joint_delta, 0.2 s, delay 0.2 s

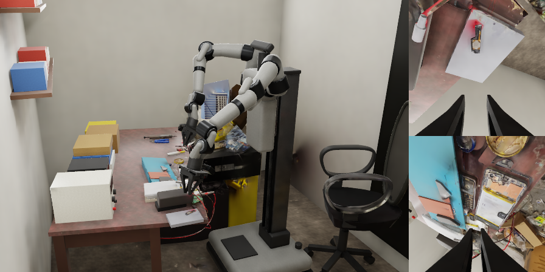R joints -96 29 -117 -105 -128 -15 -7, 390 -27 121, 44 36 -82, -88 1 -47, 8. L joints -69 39 -80 -35 -64 -44 -13, 526 435 113, 31 15 -94, -43 90 0, 22. Camera 925 1694 822, -33 -88 -34, -94 35 0

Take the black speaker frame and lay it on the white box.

R500495503501505494495492 L500500500500500500500501
